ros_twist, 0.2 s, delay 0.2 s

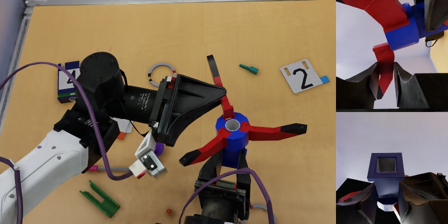R 228 -36 232, 96 -23 -19, 21 97 -11, 31. L 289 -7 298, -21 -98 -2, 10 0 -99, 24. Camera 2 -2 854, 43 12 -90, 6 -99 -10

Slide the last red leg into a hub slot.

right_twist: {linear: {x: 0.000, y: 0.000, z: 0.000}, angular: {x: 0.01, y: 0.00, z: 0.00}}
right_gripper: {position: 0.016}
left_twist: {linear: {x: -0.006, y: -0.003, z: -0.029}, angular: {x: 0.03, y: 0.06, z: 0.01}}
left_gripper: {position: 0.012}
